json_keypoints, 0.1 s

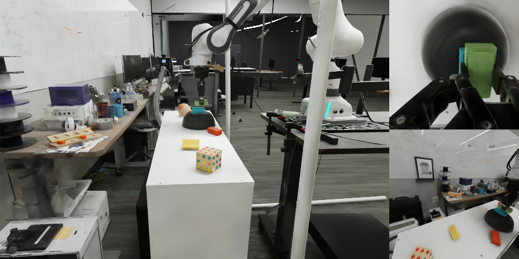R 585 -25 123, -2 2 -100, 0 100 2, 32. Camera 641 1076 321, -2 -95 -30, -100 2 1
{"arm": {"points": [587.5, -27.4, 242.7, 585.2, -51.1, 122.2, 584.9, 0.7, 123.2]}}

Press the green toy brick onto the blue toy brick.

{"arm": {"points": [597.7, -28.6, 237.0, 598.4, -38.7, 117.0, 598.3, -18.4, 117.0]}}
